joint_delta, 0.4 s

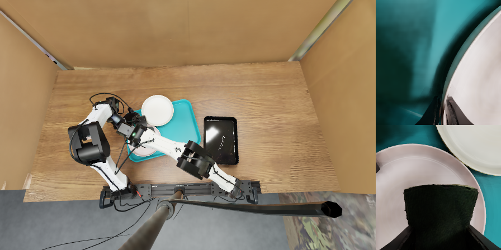R joints 62 130 110 -59 15 46, 276 166 85, 35 8 -93, 26 -97 2, 39. L joints 11 118 77 -63 13 45, 314 270 22, -19 -27 -94, -52 -79 33, 3. Camera 23 -49 940, 33 0 -94, -3 -100 -2

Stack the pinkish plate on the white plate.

R505502479521501505489 L499500499500503498497
